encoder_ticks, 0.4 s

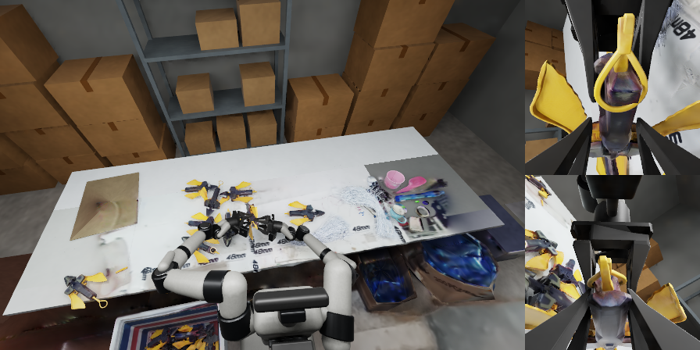R joints -14 25 -37 -87 -28 -51 -10, 435 85 193, 19 97 14, 51 -21 83, 32. L joints -45 61 -62 -94 -18 -34 -7, 464 112 184, 38 -81 -45, -52 21 -83, 42. Camera -109 60 1234, 63 -2 -77, -7 -100 -2
1883,2336,1623,1061,1728,1467,1938,32,1539,2737,1340,976,1845,1659,1967,42

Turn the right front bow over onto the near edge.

1839,2449,1584,926,1691,1569,1873,15,1506,2797,1348,987,1809,1595,1947,43
